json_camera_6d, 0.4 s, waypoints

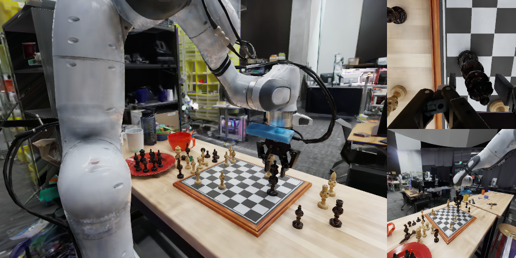R 272 144 711, 0 97 26, -66 -19 73, 49. Camera 431, -3 -97 -26
{"arm": {"position": [0.272, 0.144, 0.711], "rotation": [-0.751, 0.171, -0.637, -0.660, -0.194, 0.726], "gripper": 0.049}}

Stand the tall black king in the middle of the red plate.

{"arm": {"position": [0.271, 0.146, 0.711], "rotation": [-0.751, 0.191, -0.632, -0.660, -0.179, 0.730], "gripper": 0.009}}
